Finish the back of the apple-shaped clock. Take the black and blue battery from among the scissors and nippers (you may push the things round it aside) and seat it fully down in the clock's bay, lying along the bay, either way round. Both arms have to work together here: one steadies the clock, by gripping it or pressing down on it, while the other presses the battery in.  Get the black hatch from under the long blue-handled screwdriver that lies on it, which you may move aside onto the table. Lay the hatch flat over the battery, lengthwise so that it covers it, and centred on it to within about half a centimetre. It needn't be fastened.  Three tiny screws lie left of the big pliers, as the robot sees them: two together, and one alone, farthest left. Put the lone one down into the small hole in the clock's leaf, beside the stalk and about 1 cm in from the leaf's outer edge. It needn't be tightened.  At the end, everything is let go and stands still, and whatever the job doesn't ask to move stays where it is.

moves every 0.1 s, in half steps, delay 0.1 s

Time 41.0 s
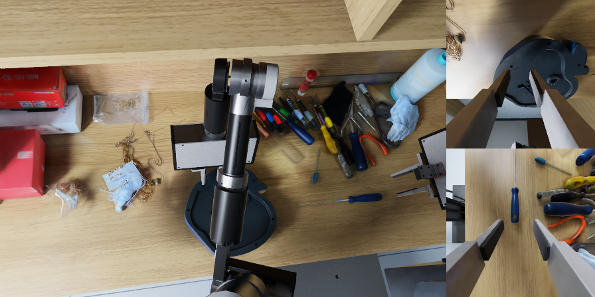C568 R618682302459591496489500599037e724656286 L513682304503597477600498506026e518662251

L486504564515558487500
L488506563517560489500
L491508560518560493500
L492508562516560497500
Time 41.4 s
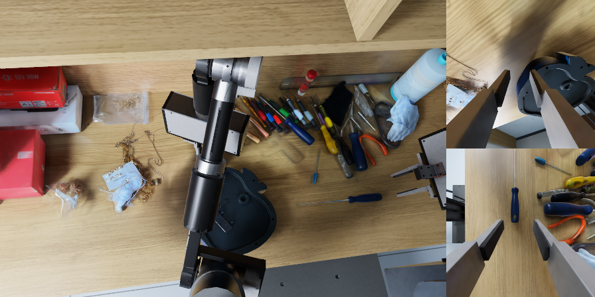C568 R618682302459591496489500599037e724656286 L511683318506599487591489460026e504661256

L496510561514560498500
L498512562516562500500
L501512560513562502500
L501512557512562505500
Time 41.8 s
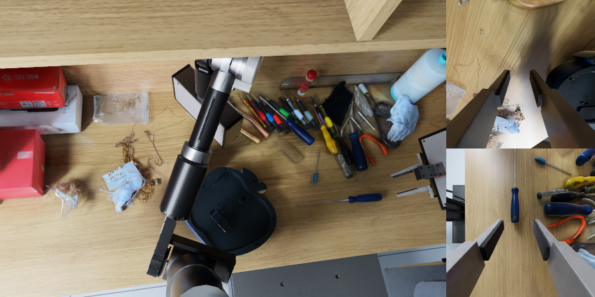C568 R618682302459591496489500599037e724656286 L511686331504600497562495422026e491658261

L502514558512560508500
L504514554511558509500
L503520553508546506500
L500528552505532503500
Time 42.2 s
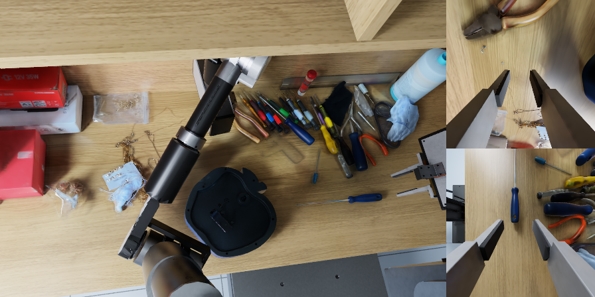C568 R618682302459591496489500599037e724656286 L512689344500600505522505403026e481654267

L497524539503516503500
L495518528
L499510514
L500502503
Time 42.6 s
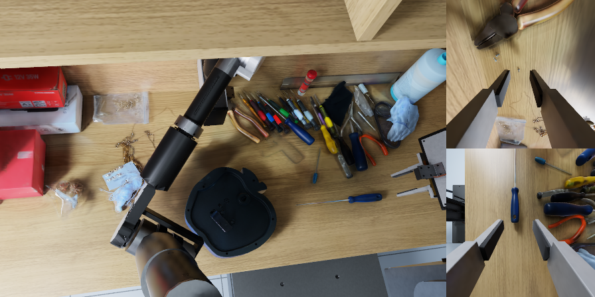C568 R618682302459591496489500599037e724656286 L511694351499600506512506401026e479651271

hold
hold
L500508500502500499493
L498516501503502500493
L497522500503504500494
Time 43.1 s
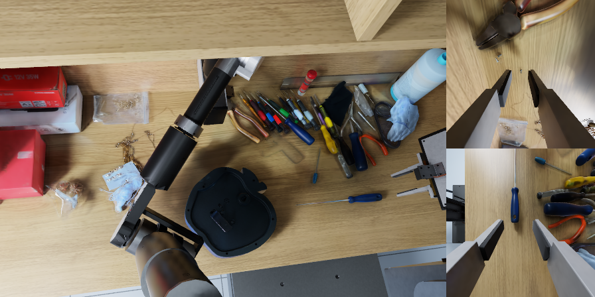C568 R618682302459591496489500599037e724656286 L511695352499600508511508401021e479651271

L499522498503504500500
L497518497
L500516497501502502500
L500510500
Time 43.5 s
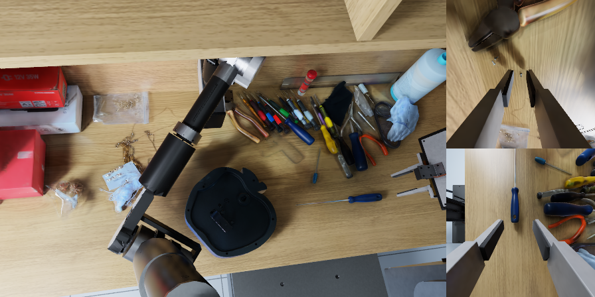C568 R618682302459591496489500599037e724656286 L511698352499600510509510401016e478652268

L499506498
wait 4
L502500499
L504502499500502500500
L503504500
L502504499
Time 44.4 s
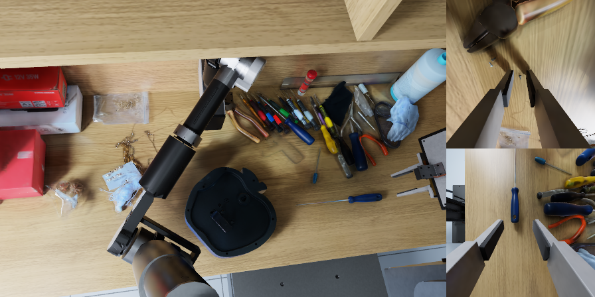C568 R618682302459591496489500599037e724656286 L511700352499599510508510401016e478652267

L502504499
L500504500
L500504500
L500506500
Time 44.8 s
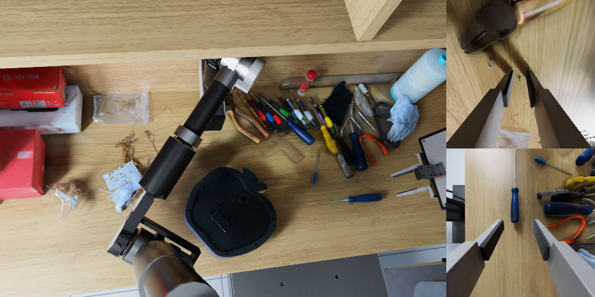C568 R618682302459591496489500599037e724656286 L512701352499599510508510401016e478653267

L500500500
L500500500
L500500500
L500498497
L500498497
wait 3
L500500500500500500495
L500502500500500500495
L500502500500500500495
L500500500500500500495
L500500500500500500495
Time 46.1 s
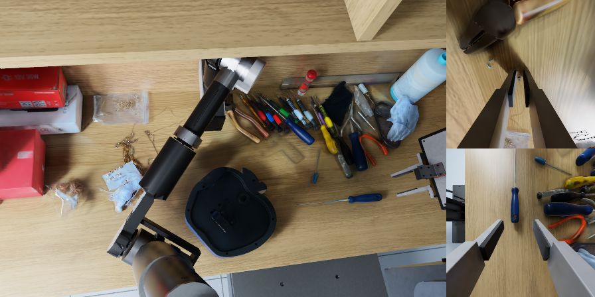C568 R618682302459591496489500599037e724656286 L512701351499599510508510401008e478653267

L500500500500500500495
L502488496
L501474492
L501474492
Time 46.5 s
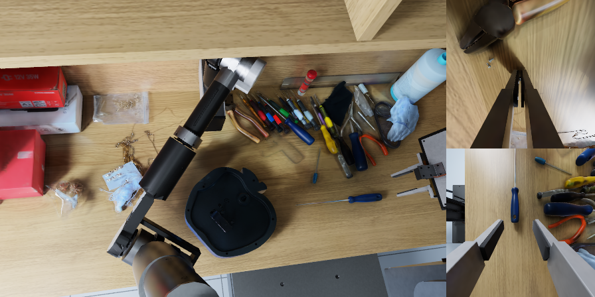C568 R618682302459591496489500599037e724656286 L512700351499599510507510401002e478653267

L502480493500500500509
L502490496
hold
hold
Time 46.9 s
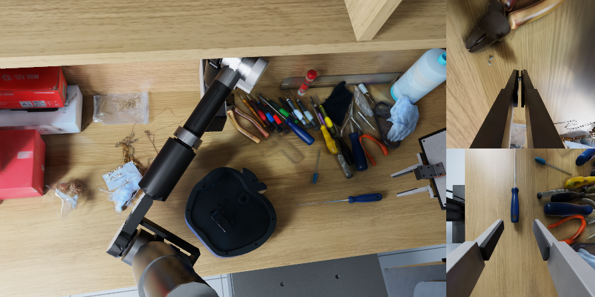C568 R618682302459591496489500599037e724656286 L512696349499599510507510401003e477653267

hold
L502486480
L505472462
L508468459492472496500
L512466464482446494500
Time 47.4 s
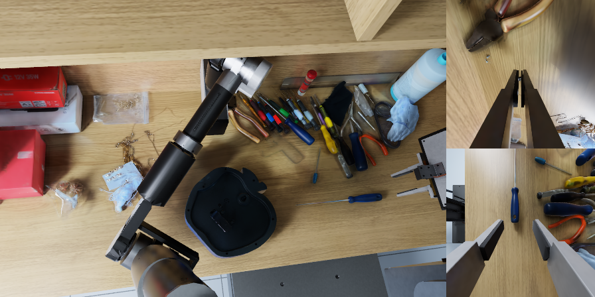C568 R618682302459591496489500599037e724656286 L512692344498600508512509401003e479654266

L516474479490438495500
L515486487499436498500
L521492482511450507500
L532492479523464515500
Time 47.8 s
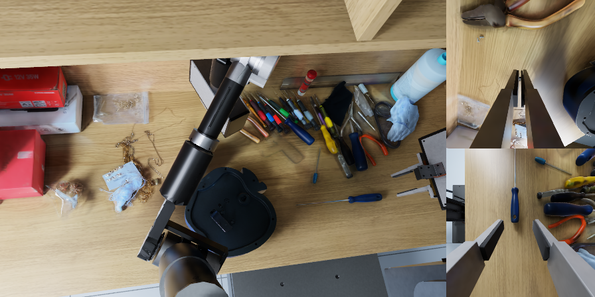C568 R618682302459591496489500599037e724656286 L514687340497600504555505417003e490657265

L532494476525474518500
L533494474525480518500
L532494476527482516500
L532496476527484514500
